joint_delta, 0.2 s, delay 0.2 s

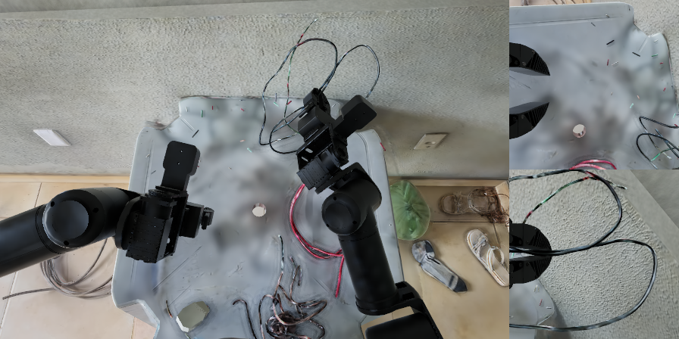R joints -21 -5 18 -102 -53 22 -46, 644 -136 179, 94 -5 -33, -23 -82 -53, 7. L joints -64 58 -67 -133 145 34 86, 364 131 159, 36 -9 -93, -24 -97 1, 37. Camera 156 17 848, 40 -1 -91, 0 -100 1

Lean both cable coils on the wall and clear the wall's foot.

R469457556546455432490493 L462510458495498488481499
